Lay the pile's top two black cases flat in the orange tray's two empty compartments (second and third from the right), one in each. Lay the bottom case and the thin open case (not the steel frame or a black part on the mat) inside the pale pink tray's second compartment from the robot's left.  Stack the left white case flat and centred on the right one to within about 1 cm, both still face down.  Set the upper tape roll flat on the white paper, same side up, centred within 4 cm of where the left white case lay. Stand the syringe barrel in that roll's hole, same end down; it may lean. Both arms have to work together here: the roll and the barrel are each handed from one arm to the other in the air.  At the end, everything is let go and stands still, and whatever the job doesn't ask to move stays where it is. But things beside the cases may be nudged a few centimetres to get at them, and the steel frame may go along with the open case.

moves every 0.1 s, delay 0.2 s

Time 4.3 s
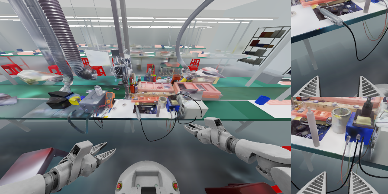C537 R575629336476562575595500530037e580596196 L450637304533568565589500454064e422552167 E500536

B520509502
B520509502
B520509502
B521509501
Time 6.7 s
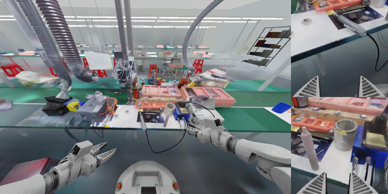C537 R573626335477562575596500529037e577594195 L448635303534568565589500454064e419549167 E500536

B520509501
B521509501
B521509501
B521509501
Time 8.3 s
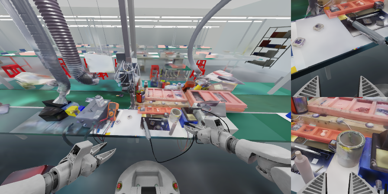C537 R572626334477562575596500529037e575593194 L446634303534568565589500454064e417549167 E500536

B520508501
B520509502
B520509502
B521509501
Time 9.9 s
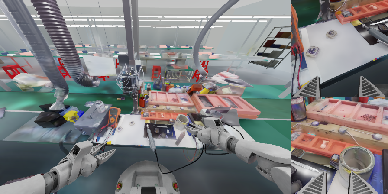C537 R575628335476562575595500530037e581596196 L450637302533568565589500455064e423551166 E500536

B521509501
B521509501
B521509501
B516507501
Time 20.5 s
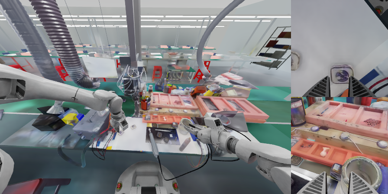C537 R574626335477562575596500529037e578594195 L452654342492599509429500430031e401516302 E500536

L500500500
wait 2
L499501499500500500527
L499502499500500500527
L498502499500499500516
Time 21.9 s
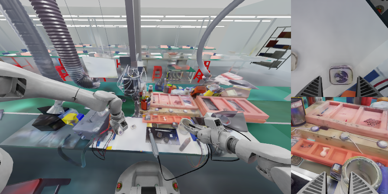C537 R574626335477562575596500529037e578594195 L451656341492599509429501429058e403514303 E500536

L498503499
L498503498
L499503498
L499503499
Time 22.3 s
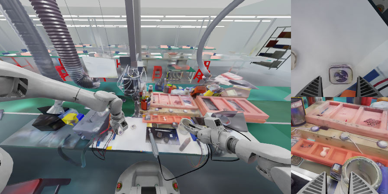C537 R574626335477562575596500529037e578594195 L450657342491599509430500429058e403515303 E500536

L499503499
L499503500
L498504500500499500500
L499504500
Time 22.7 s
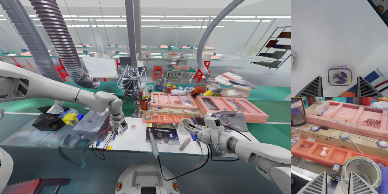C537 R574626335477562575596500529037e578594195 L450658341491599509430500428058e403515304 E500536

L499504499
L500503500
L499502500
L500502500
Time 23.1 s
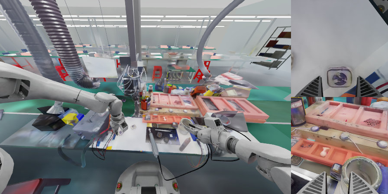C537 R574626335477562575596500529037e578594195 L450659341491599509431500428058e403516304 E500536

L500503500
L499503500
L499503500
L500503500
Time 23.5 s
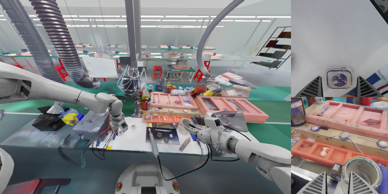C537 R574626335477562575596500529037e578594195 L450660341491599509431500428058e403517304 E500536

L500503500
L499502501
L499502501
L500503501
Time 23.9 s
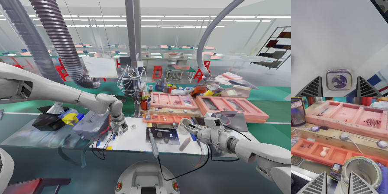C537 R574626335477562575596500529037e578594195 L450661341491599509431500428058e404517305 E500536

L500503500
L500503500
L500503501
L499503501
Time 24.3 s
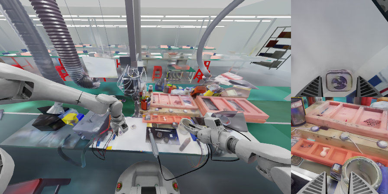C537 R574626335477562575596500529037e578594195 L450662341491599509431500428058e404518305 E500536

L499502501
L499502501
L499503501
L500500500
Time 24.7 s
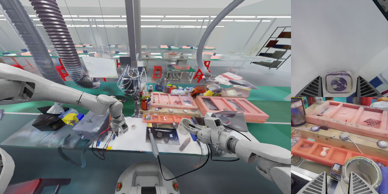C537 R574626335477562575596500529037e578594195 L450663341491599509431500428058e404518305 E500536

hold
hold
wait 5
L500499500500500500489
L500499500500500500489
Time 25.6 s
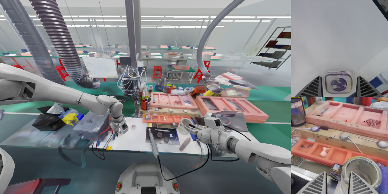C537 R574626335477562575596500529037e578594195 L450663341491599509431500428058e404518305 E500536

L500500501500500500494
hold
hold
hold
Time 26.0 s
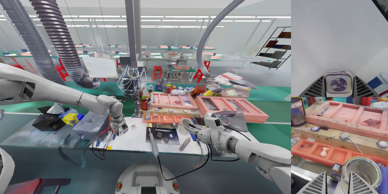C537 R574626335477562575596500529037e578594195 L450663341491599509431500428046e404518305 E500536

hold
hold
hold
hold
L500500500
hold
hold
hold
L500500501
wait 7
L500500500499500500492
L500500500500500500492
L499500500500500500490
L499500500500500500491
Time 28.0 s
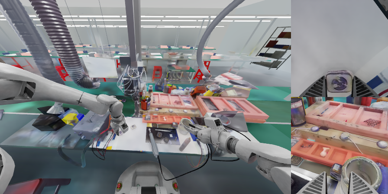C537 R574626335477562575596500529037e578594195 L450662341491599509431500428042e404518305 E500536

L499500501500500500491
hold
hold
hold
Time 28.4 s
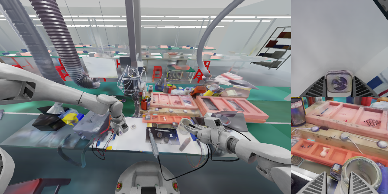C537 R574626335477562575596500529037e578594195 L450662341491599509431500428042e404518305 E500536

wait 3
L500495500
L501489500
L507482503500501500490
L512478507500503500490
L516484509500505499490
L515493509500505499490
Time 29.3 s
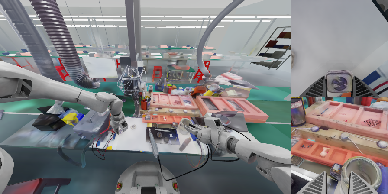C537 R574626335477562575596500529037e578594195 L451657343490599509430500429042e405515305 E500536

L513497509499505500490
L513498508499505500490
L514500507499505500490
L511500504499504500490
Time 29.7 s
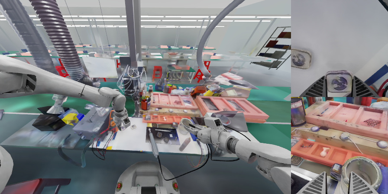C537 R574626335477562575596500529037e578594195 L456654348492599510425500434042e408513307 E500536

L511500504499504500490
L512500505499504499490
L513500506499505499490
L513500506499505500490e513496507
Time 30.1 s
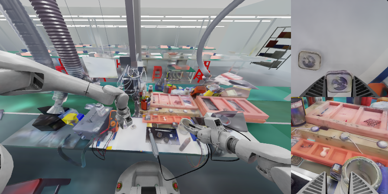C537 R574626335477562575596500529037e578594195 L460653351492599510421500439042e411513309 E500536

L513500506500504500490e514496507
L511499506500504500490
L508499504499503500490
L508499504499503499490
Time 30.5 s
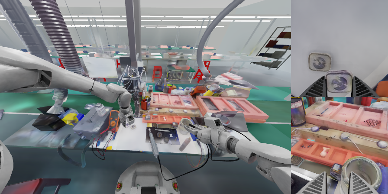C537 R574626335477562575596500529037e578594195 L464653354493599511417500444042e415512311 E500536

L509499504
L509500503500502500490
L508501502500502500490
L507501501499502500490
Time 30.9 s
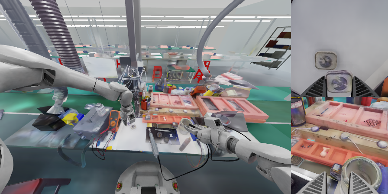C537 R574626335477562575596500529037e578594195 L466653356493599511416500446042e417511312 E500536

L506501502499502500490
L506501501499502499490
L506501500
L506500501500501500490e507497502
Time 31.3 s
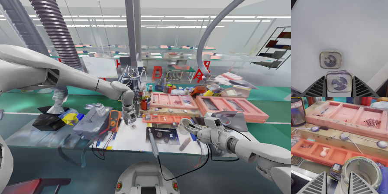C537 R574626335477562575596500529037e578594195 L468653358493599511414500449042e419511313 E500536

L506500500500502500490e508496503
L505500501
L504500501
L504500500
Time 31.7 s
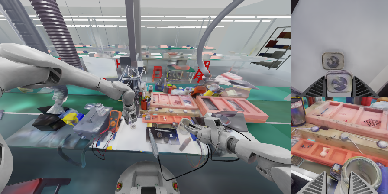C537 R574626335477562575596500529037e578594195 L469652358493599511413500451042e421511314 E500536

L505500500499501499490
L505500500
L505500500
L506500500500501500490
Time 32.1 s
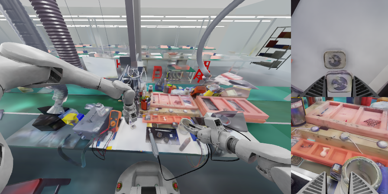C537 R574626335477562575596500529037e578594195 L469652359494599511413500451042e422510314 E500536

L506501500
L505501500499501500490
L504501500
L504501499499501499490
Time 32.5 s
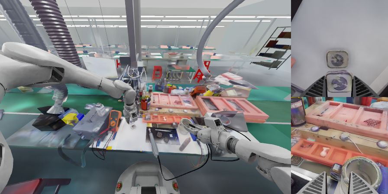C537 R574626335477562575596500529037e578594195 L470652360493599512412500452042e422510314 E500536

L504501497
L503501498
L503501498
L503501498
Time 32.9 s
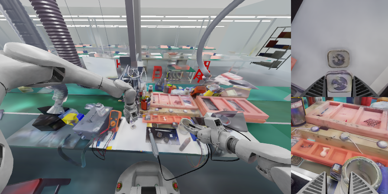C537 R574626335477562575596500529037e578594195 L471652360494599511412500453042e423511315 E500536

L503501498
L502501498
L501501499
hold
hold
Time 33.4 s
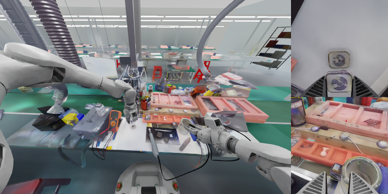C537 R574626335477562575596500529037e578594195 L471652360494599511412500453042e423511315 E500536

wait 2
L503502495
L506504490
L507505486
L507505486
L504504490
L501509494
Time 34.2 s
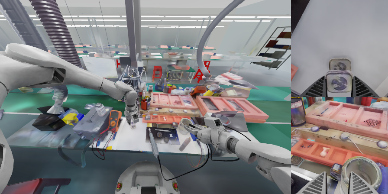C537 R574626335477562575596500529037e578594195 L474653356495599511412501453042e423512315 E500536

L499513497
L498513499
L498510502
L498507502
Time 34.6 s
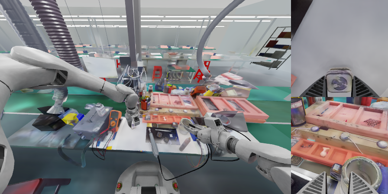C537 R574626335477562575596500529037e578594195 L475657354495599510412500453042e424513315 E500536

L497505502
L497503503501500501514
L497502503501500501514
L497501503501500501511
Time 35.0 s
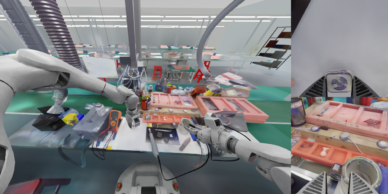C537 R574626335477562575596500529037e578594195 L475659354495599510412500453043e425514316 E500536

L497501502
L497501502
hold
hold
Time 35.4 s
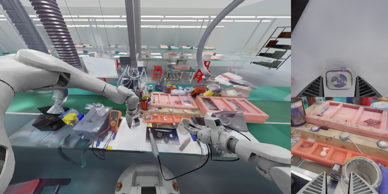C537 R574626335477562575596500529037e578594195 L475659354494599511412500453054e425515316 E500536

L499490500
L500480500
L504468502500497499500
L509461502499494497500
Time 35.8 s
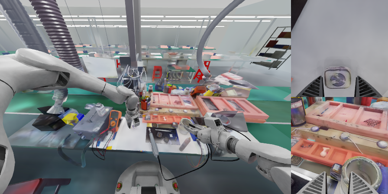C537 R574626335477562575596500529037e578594195 L474656354494599511412499453054e424513315 E500536

L514468504498489496484
L517477505497484495484
L519482505497482494493
L519484503496482494500
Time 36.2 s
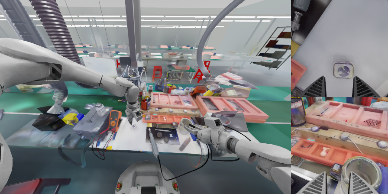C537 R574626335477562575596500529037e578594195 L479644355497600508419502441036e422508314 E500536

L518485502496482494500
L518485503496482494500
L519485503496482494500e505496501
L520485504496481495500e506496501
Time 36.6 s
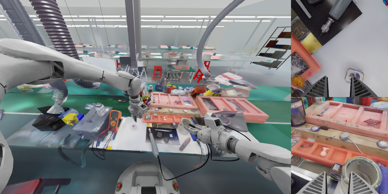C537 R574626335477562575596500529037e578594195 L486638356504600503434505425037e423507314 E500536

L521482506497482495500
L520483504497482494500
L519485502496482494500
L518485503496482494500
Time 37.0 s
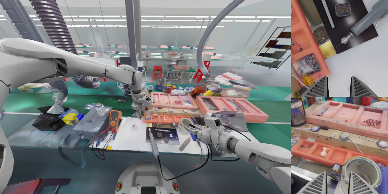C537 R574626335477562575596500529037e578594195 L495632357511599500455505411037e424507314 E500536

L519485503496482494500
L519485503496482494500
L519485503496482495500
L519486502496482495500
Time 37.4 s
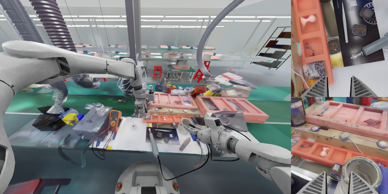C537 R574626335477562575596500529037e578594195 L503624359521598499482503402037e424508314 E500536

L511492500497489497500
L502499498498496499500
L501500498
L502499499
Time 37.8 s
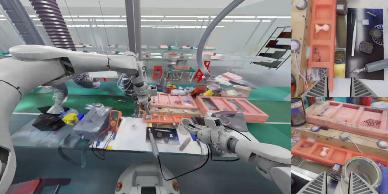C537 R574626335477562575596500529037e578594195 L508621360525597500498500400037e424509315 E500536

hold
L502499499
hold
hold
hold
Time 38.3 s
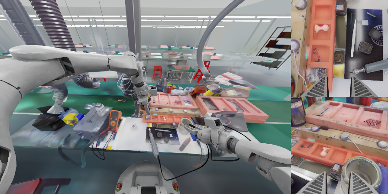C537 R574626335477562575596500529037e579594196 L508621359526597500498500400037e424509315 E500536

R500503505499498499500
R500507510498497499500
R499509513497496499500
R498508513497496499500
R498506511498497499500
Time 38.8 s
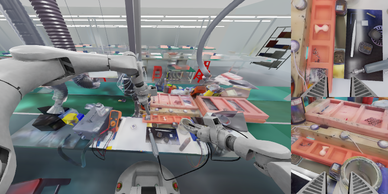C537 R575628338476564573595500532037e582596200 L508620359526597499499500400037e424509315 E500536

R498506511498497500500
R499508512497497500500
R499508513497496499500e523500523
R499508514497496499500e523499522
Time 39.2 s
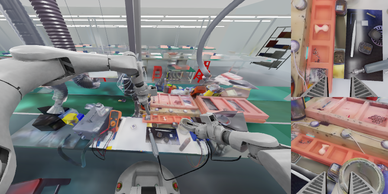C537 R575631342474567570593500536037e588597208 L508620359526597499499500400037e424509315 E500536

R502507511498497498500
R501508510
R499510509498498499500
R500511510e511498512
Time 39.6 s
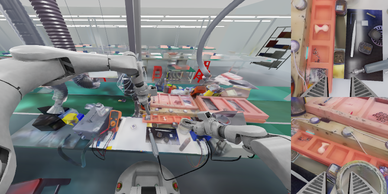C537 R574635346471569566592500540037e594597214 L508620359526597499499500400037e424509315 E500536

R502506507
R500507505
R498511504
R499512504
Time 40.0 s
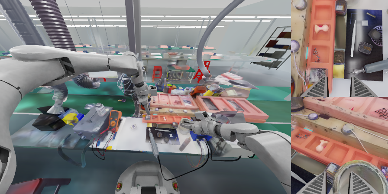C537 R574638348471570565591500541037e596597217 L508620359526597499499500400037e424509315 E500536

R501510503
R501509502
R501506501500500500463
R502503500500500500463e505497499
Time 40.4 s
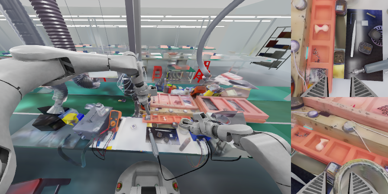C537 R573642349471570565591500541037e596597216 L508620359526597499499500400037e424509315 E500536

R501502500500500499481e505497499
R501502499500500499485
R500502499499500500485
R500502498499500500485
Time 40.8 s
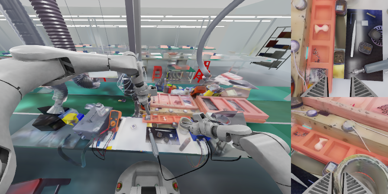C537 R574643350471570565591499541016e597596216 L508620359526597499499500400037e424509315 E500536

R500497498
R500493499
R495483500
R490473502
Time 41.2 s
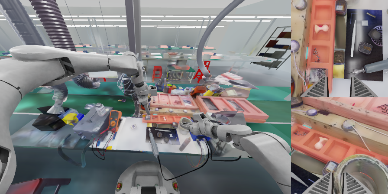C537 R574642349471571564591500541016e597597217 L508620359526597499499500400037e424509315 E500536

R488467503
R487465504
R492476504e504502516
R500489505
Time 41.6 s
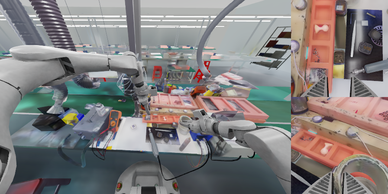C537 R569632348470571564591501541016e598598222 L508620359526597499499500400037e424509315 E500536

R501496503
R501497502
R501498502
R501498502
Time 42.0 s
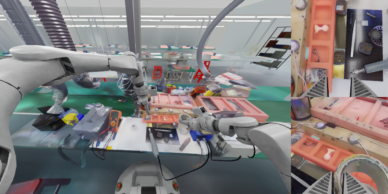C537 R568630349471571564591500541016e599598225 L508620359526597499499500400037e424509315 E500536

R501498502
R501499501
hold
hold
hold
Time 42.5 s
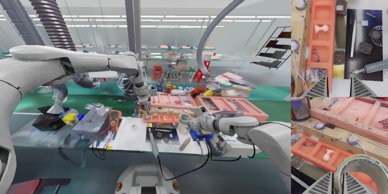C537 R569629349471571565591500541016e599598225 L508620359526597499499500400037e424509315 E500536

R493501500500499500490
R487501499500497500490
R483500498500496501490
R483499499501496500490
R481500499501496500490
R483500500501497500490e509495502
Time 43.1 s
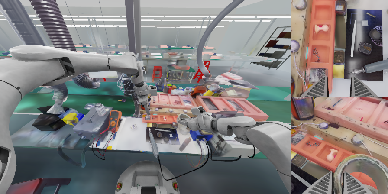C537 R564630348469571563590500544016e600597225 L508620359526597499499500400037e424509315 E500536

R486499501501497500490e512494503
R487502499
R485503498499497500490
R483501498499496500490e509495506
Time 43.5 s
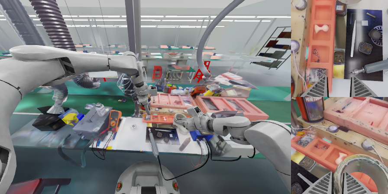C537 R558630348467570563588499548016e602596226 L508620359526597499499500400037e424509315 E500536

R484500499500496500490e513492505
R487501500
R485502499500497500490
R484501499500497500490e510493505
